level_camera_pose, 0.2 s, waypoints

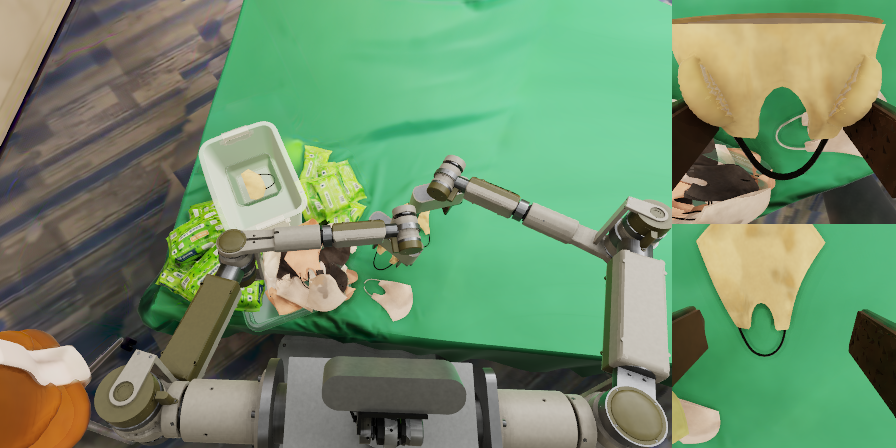R 266 1181 477, 1 100 0, 97 -1 23, 84. L 136 1171 350, -2 100 -1, 76 0 -64, 76. Camera 1278, -1 94 35, 100 1 0
R567795369501600500597499523084 L534793337498600499576500436076

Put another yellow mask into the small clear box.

R566795369501600500597499523084 L528778338498600501554502416073
